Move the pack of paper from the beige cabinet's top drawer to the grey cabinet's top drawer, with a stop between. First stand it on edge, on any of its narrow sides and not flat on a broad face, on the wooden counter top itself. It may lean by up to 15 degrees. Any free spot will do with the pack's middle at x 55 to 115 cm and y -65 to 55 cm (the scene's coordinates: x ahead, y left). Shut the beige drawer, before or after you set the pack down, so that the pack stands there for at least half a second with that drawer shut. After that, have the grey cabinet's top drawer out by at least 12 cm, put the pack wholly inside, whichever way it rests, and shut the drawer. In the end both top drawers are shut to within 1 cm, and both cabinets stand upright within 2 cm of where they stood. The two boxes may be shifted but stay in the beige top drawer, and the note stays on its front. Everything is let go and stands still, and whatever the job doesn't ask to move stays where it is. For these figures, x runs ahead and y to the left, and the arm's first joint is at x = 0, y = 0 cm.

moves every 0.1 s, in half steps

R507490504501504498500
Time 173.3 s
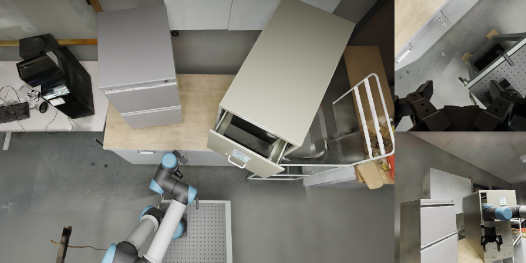C572 R464856300497600498574501432085

R526460514504514493500
R556416528511530486500
R590362538517550477500
R623306545524572470500
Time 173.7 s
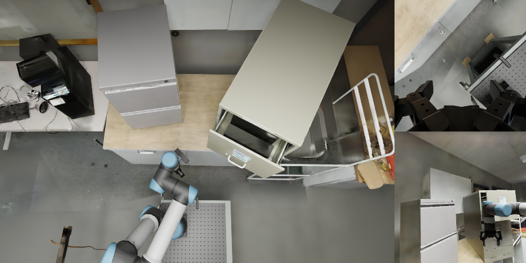C572 R469847303502600502566500425085

R650256540531590465500
R622298527527574472500
R634268513534584469500
R639242493539594468500
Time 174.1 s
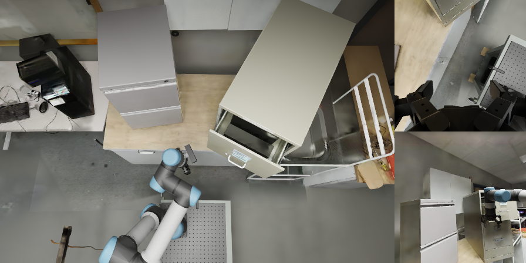C572 R485820307518598511538504408085

R611292489531576473500
R615262471540586471500
R612246450545592469500
R587298456537574476500
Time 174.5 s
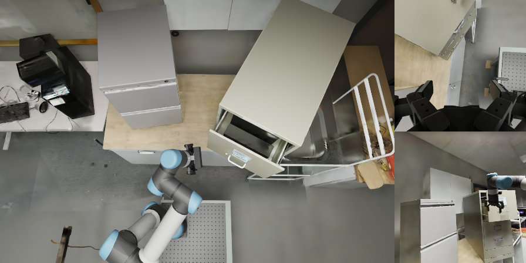C572 R500791305535592518505517402085

R585284440542580475500
R574286428544578476500
R567288419545578474500
R555308421543570477500
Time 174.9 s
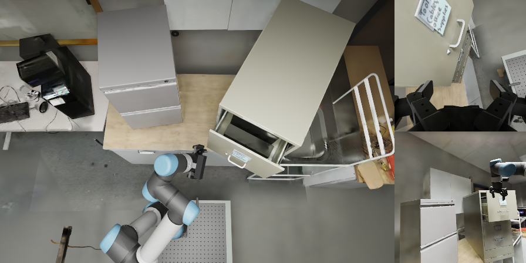C572 R509765297551584520476536410085

R539352435532554483500
R524404454522536488500
R514446474513522494500
R509476486507512497500
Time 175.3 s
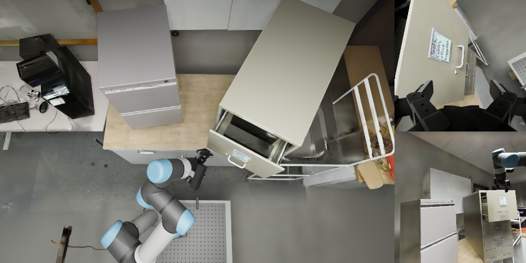C572 R512750290560578519464548420085

R506492494503506499500
R506500499
R504502500
R504502500
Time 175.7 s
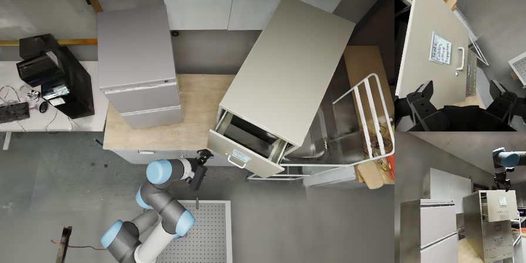C572 R513749290560578519462549421085

R504502500
R502502501
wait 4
R507498507
R516496515499500502500
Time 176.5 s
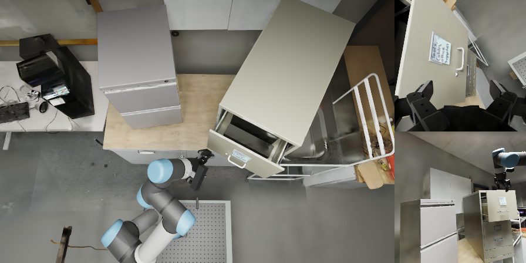C572 R513750290560578519462548421085

R526492523
R531490529499502502500
R535490531
R535490531499504502500
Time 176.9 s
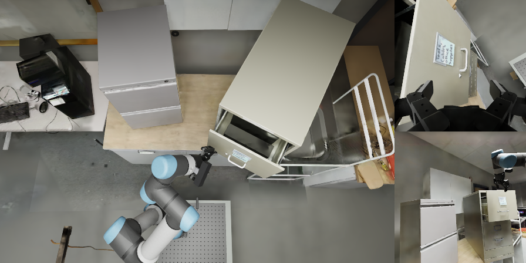C572 R517749293559578518461547421085

R535490531
R536490530498504503500
R537490531
R537490531
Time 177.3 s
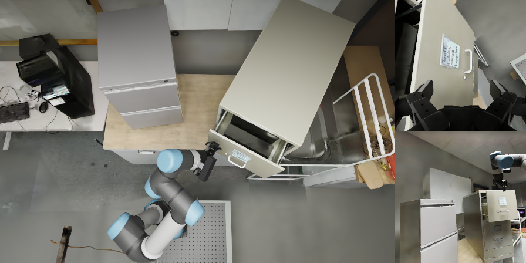C572 R521748297559579517460546421085

R537490531496504502500
R536490532
R536490532
R535490531
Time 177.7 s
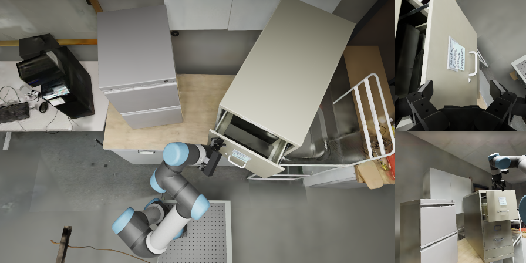C572 R525747301558580515459545421085

R535490531499502502500
R535490531
R536488532499504502500
R536488532
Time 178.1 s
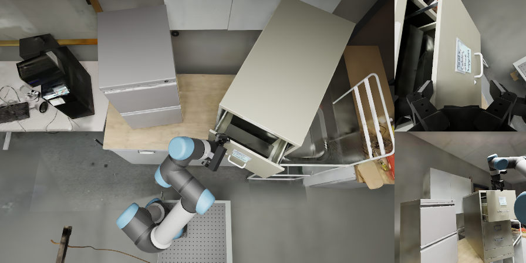C572 R530745305558580514458544421085

R537488531498504503500
R537490531
R536490530
R534500529
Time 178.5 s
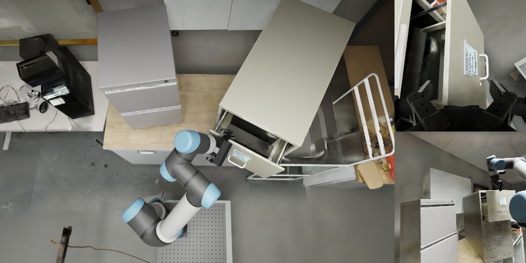C572 R534744308557581512456543421085

R532510527499504502500
R529516525
R522526518
R515534514
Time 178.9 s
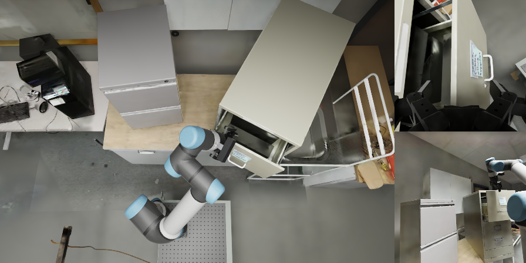C572 R537746311557581511455542421085

R509540508
R504540505
R495536492
R489532484
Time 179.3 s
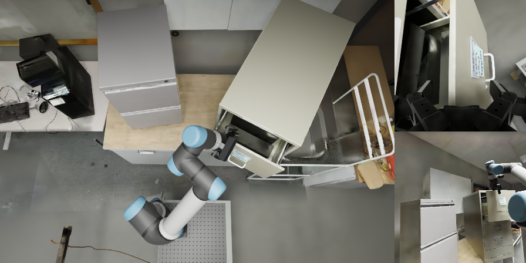C572 R539751313557582511455542421085

R482522472
R477512465
R475504458
R472500454
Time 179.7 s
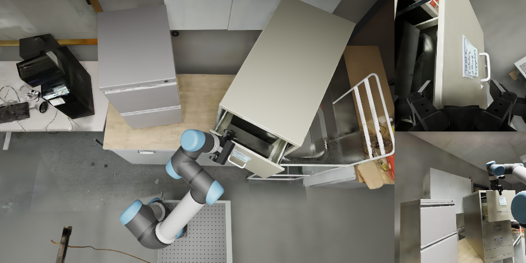C572 R537754309557582511455542421085

R472498451
R470496450
R470496450
R471496453
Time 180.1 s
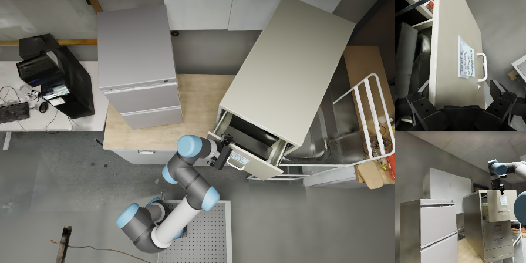C572 R534754305557582511455542421085

R472496451
R470496450
R470496450
R469496448
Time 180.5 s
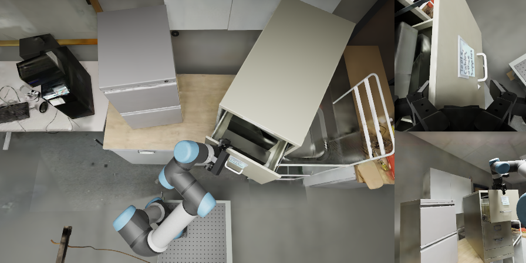C572 R531754300557582511455542421085

R469496448
R468496446
R468496446
R470496450
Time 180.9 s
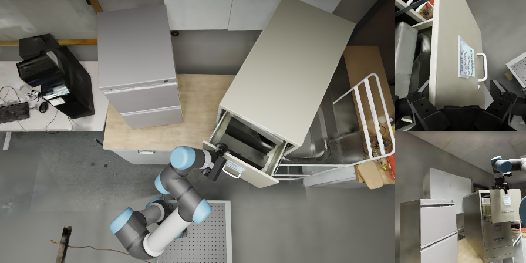C572 R528754295557582511455542421085

R472496454
R476496459
R480496468
R484496476
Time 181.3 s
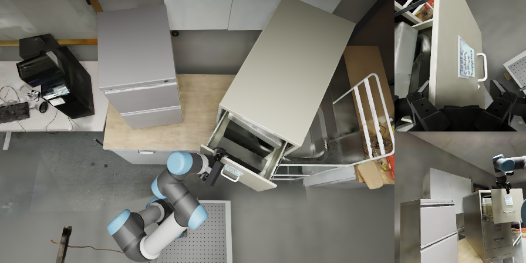C572 R526754291557582511455542421085

R491484487
R495474497
R501464503
R503462507
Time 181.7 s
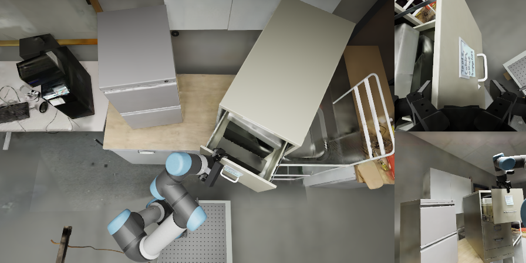C572 R526751290557582511455542421085

R506460509
R506456509
R506454506
R507454504
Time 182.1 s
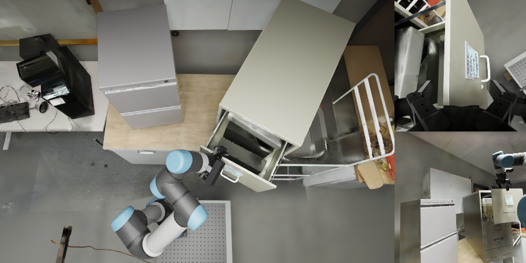C572 R527746291557581511455542421085

R506454499
R505454496
R504458493
R503470495
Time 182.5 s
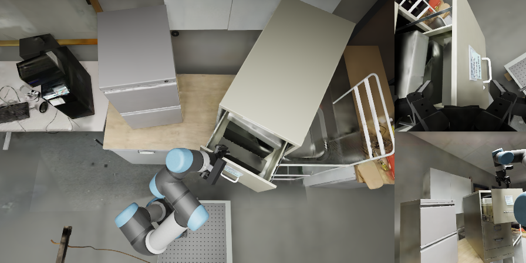C572 R527741291557581511455542421085

R502480497
R502490497
R501496498
hold
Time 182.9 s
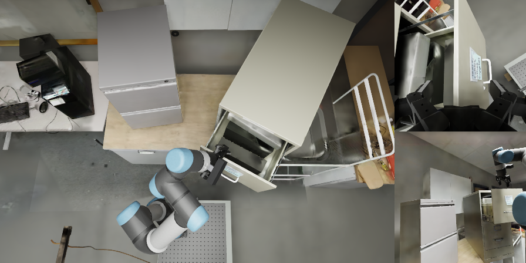C572 R528739291557581511455542421085

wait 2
R517490511501502498500
R560470543502512489500
R612448585504522479500
R652436627508532469500
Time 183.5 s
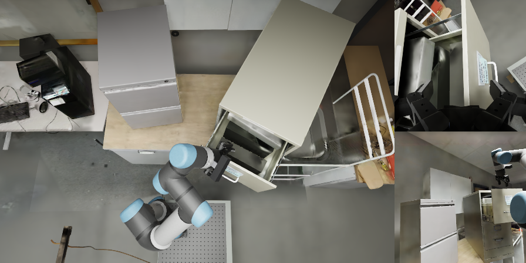C572 R534736295560579509453545424085

R663436650511536464500
R639450640511532467500
R598468604509522475500
R557482567506514483500
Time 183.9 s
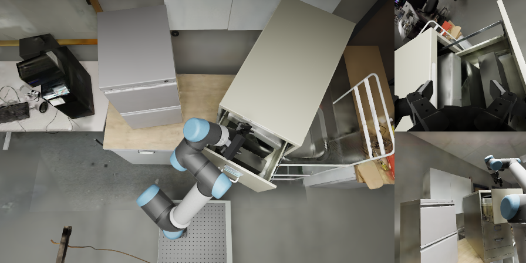C572 R551730310571570504450554432085

R529492537504506490500
R513496520502504494500
R505498510
R501498506
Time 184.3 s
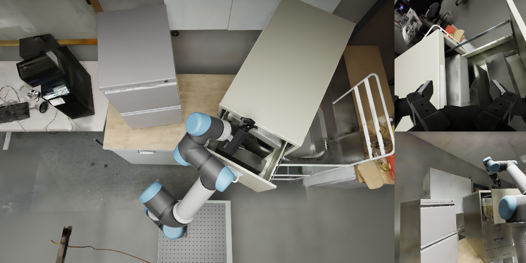C572 R554729314573568503450556434085

hold
hold
hold
hold
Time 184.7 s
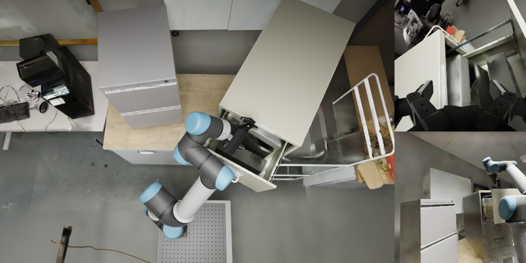C572 R554729314574568502451556434085

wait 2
R502530501492496509500
R504600505474488531500
R502688501451478559500
R489760488435470584500
R486724484444474574500
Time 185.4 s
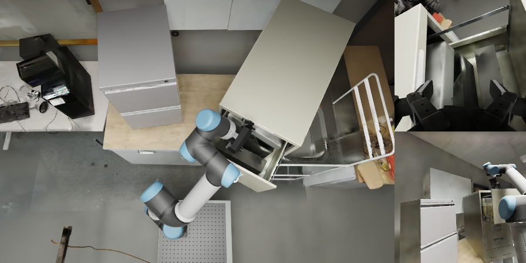C572 R554747315559580495447534422085

R470724469445474579500
R465678466458480566500
R469624471469486549500
R477578476481492530500
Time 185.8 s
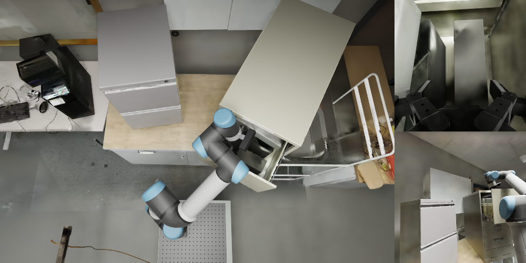C572 R551771313536592482449503414085

R485540483489496517500
R490518489495498508500
R494506491
R495500492
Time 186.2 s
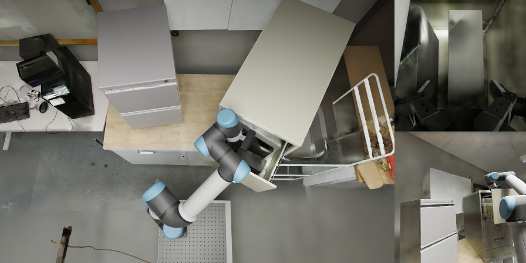C572 R550775312531593480451497413085

R495498492
R496498495
R498496496
hold
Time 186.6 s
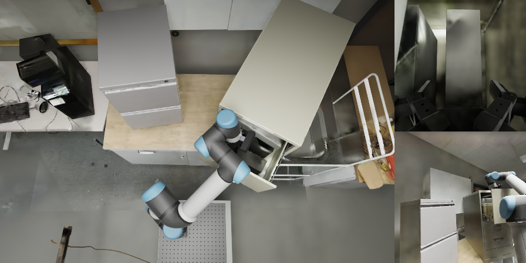C572 R550775311530593480451497413085

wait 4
R504510498503500499500
R507520493504500498500
R509530489
R511538486504500498500
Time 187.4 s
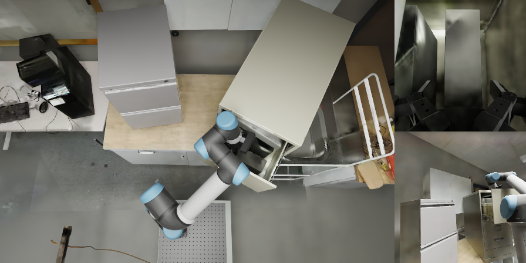C572 R550776310531593481451499413085

R511540486
R513542487
R514544490
R515546491
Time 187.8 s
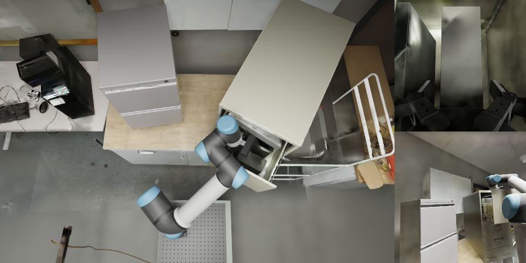C572 R552781308532593482451500413085

R513540491
R511536493
R509532494
R508526495
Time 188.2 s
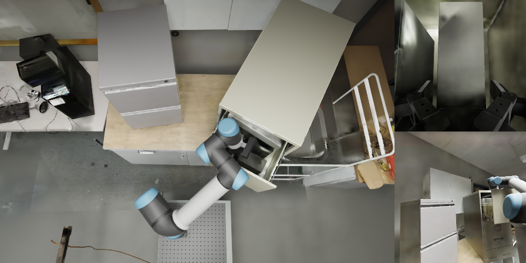C572 R553785307532593482451500413085

R507520497
R504514498500500500460
R503510499500500500460
R501506498500500500460
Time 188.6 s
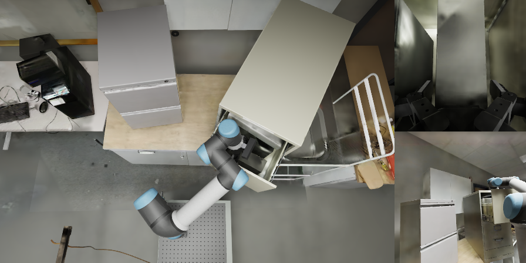C572 R554786307532593482450500413080

R500504500
R500504500500500500460
R500502500500500500460
R500504500500500500460
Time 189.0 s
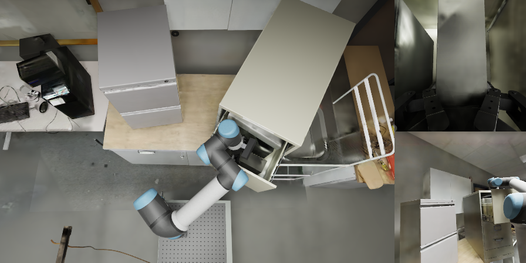C572 R554786307532593482451500413053

R500504500500500500460
R500504500499500502460
R500504500499500502460
R500504500
R500504500
R502504501
R502504501
R503492502
R504482505500500500490
